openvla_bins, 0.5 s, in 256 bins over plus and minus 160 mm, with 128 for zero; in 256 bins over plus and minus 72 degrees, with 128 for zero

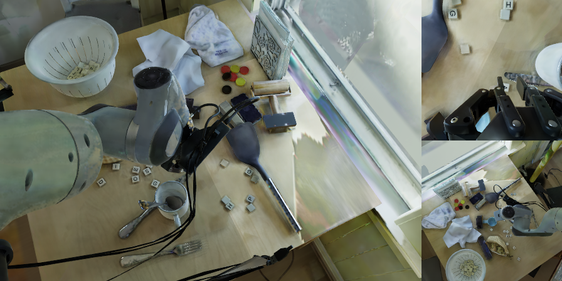R -59 62 885, 13 51 85, -62 71 -34, 29. Camera 897, 1 -45 -89

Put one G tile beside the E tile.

216 133 133 132 122 129 83
